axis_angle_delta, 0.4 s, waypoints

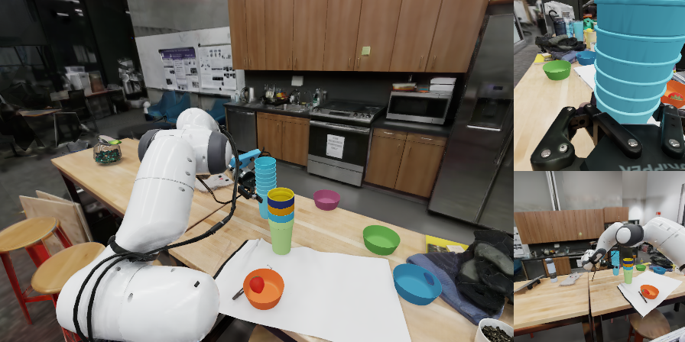R 563 84 166, -25 -93 -26, -97 26 1, 71. Camera -122 -317 655, 76 49 -43, 52 -85 -5

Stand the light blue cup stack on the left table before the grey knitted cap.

position: 0.2 15.5 0.5; rotation: 0.00 -0.01 1.00 23.9; gripper: 3.1
